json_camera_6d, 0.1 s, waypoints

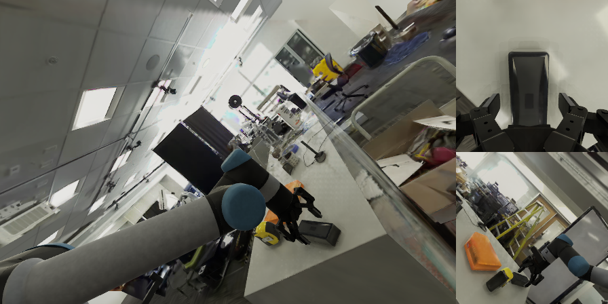R 232 210 529, 76 65 8, 58 -72 39, 75. Camera 386, -75 -66 -7
{"arm": {"position": [0.232, 0.210, 0.529], "rotation": [-0.309, 0.252, 0.917, 0.576, -0.717, 0.392], "gripper": 0.075}}

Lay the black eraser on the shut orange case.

{"arm": {"position": [0.241, 0.217, 0.529], "rotation": [-0.307, 0.250, 0.918, 0.585, -0.712, 0.389], "gripper": 0.075}}
